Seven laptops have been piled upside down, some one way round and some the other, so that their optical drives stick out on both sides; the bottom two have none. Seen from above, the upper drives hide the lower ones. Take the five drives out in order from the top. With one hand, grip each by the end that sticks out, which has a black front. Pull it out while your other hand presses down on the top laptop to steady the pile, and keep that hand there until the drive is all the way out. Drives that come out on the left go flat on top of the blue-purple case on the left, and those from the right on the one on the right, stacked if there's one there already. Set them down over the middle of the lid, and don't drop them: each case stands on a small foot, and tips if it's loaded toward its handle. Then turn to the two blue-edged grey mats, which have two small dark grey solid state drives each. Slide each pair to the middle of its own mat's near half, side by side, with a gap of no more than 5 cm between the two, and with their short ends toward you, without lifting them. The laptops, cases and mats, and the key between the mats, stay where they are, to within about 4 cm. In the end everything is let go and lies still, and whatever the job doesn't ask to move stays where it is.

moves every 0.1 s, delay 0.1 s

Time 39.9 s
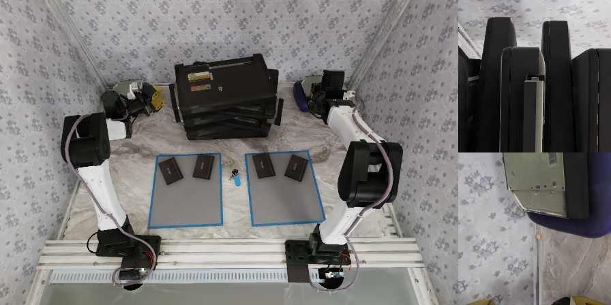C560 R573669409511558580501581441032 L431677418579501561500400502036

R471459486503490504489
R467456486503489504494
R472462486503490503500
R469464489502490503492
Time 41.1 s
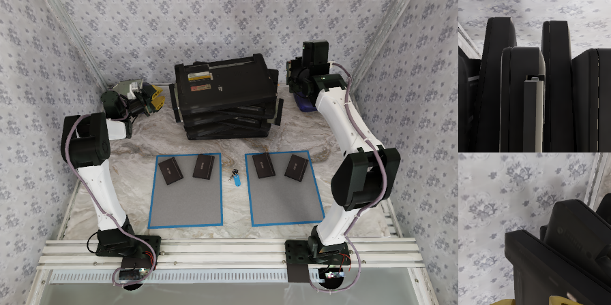C560 R545644411489552585511585449013 L431677418579501561500400502036

R469512504491495501500
R462510510491494501500
R470511505492496501500
R472515503491497501500 L507499498500502500500
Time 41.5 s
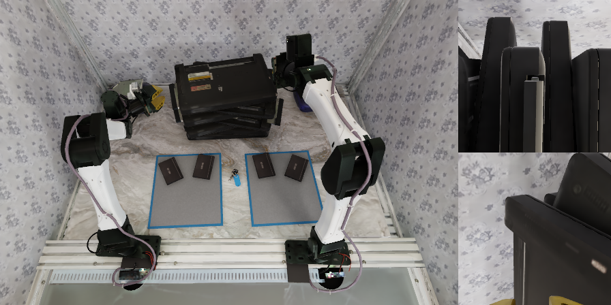C560 R531644416482555581516583447013 L431677418579501561500400502036

R472518504490497501500 L515499497500503500500
R470517508491497501500 L518499496500504500500
R479525502491498501500 L524499495500505500500
R491533496492500501500 L527499494500506500500
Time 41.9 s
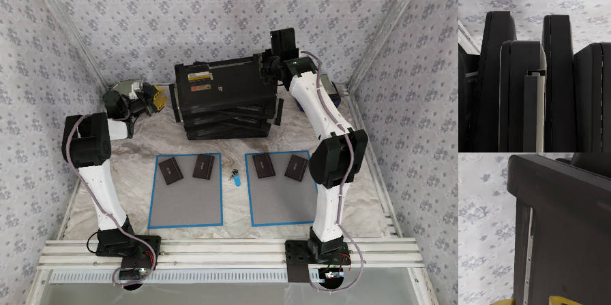C560 R521646420477558578520582446013 L434677418580501560500400502036

R502532493493502501500 L522498495500505500500
R504531495494503502500 L517498496500504500500
R504526494495503502500 L509498498
R504522494496503502500 L504498499
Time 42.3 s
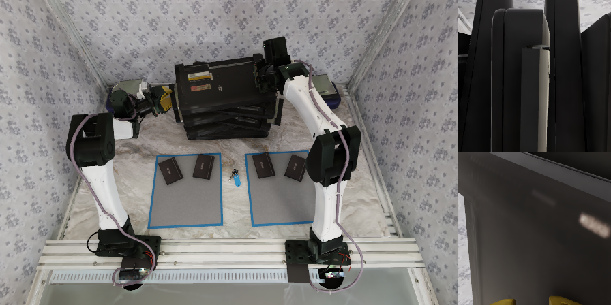C560 R519656419477564574522577440013 L440677417583501556500400502036

R505524491494502501500 L503498499
R506532487490502500500 L503498499
R506538486488502499500 L503498499
R507543484486502498500 L503498499
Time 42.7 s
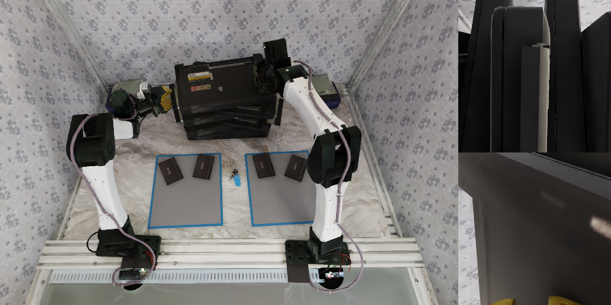C560 R519656420477561576521579442013 L441677417583501556500400502036

R507547483485502498500 L503498499
R507550482483502498500 L502498499
R508552481482502497500 L501499499
R508555480481502497500 L500498500
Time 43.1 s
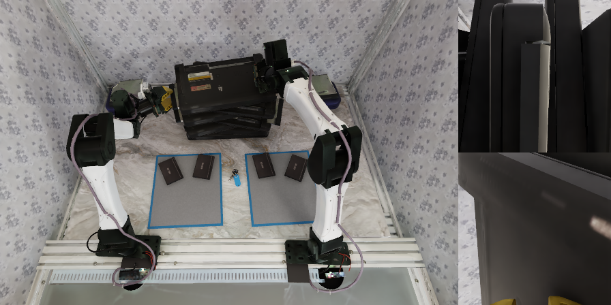C560 R519656420477561576520580443012 L441678417583501555500400502036

R508558480480502497500
R508561479480502496500
R509562478479502496500
R509561479479502496500 L500498500500500500465
R509561479479502496500 L500498500501500500465
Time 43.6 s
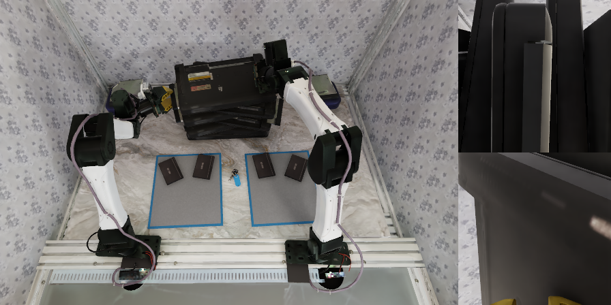C560 R519656420477560576520580443012 L441678417583501555500400503025

R509561479479502496500 L500498500501500500486
R509561479479502496500 L500500500499500500490
R509561479479502496500 L500500500499500500490
R509561479479502496500 L500500500500500500490
R509561479479502496500
R509561479479502496500
R509561479479502496500
R509561478479502496500
R509561479479502496500
R509561479479502496500
R508561478479502496500
R509561479479502496500
R509561479479502496500 L492500498
R509561479479502496500 L483500496
R509561479479502496500 L470500493
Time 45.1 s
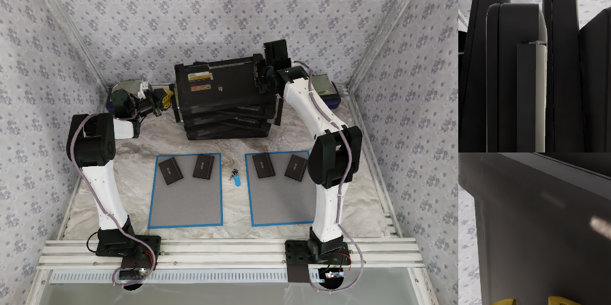C560 R519656420477560576520580443012 L441677417583501555500400502011

R509561479479502496500 L457500491
R508561479479502496500 L457500491
R509561479479502496500 L457499490
R508561479479502496500 L459499489
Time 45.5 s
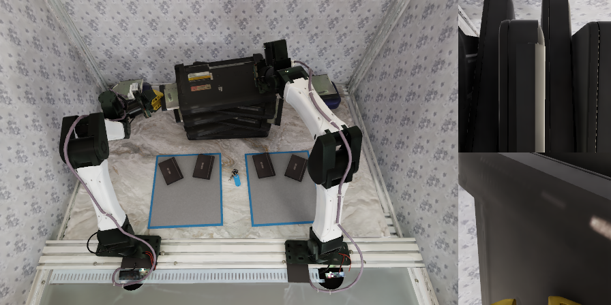C560 R519656420477560576520580443012 L430677415584501555500400502011

R509561479479502496500 L462500490
R508561478479502496500 L458500490
R509561479479502496500 L457500490
R509561479479502496500 L463499491
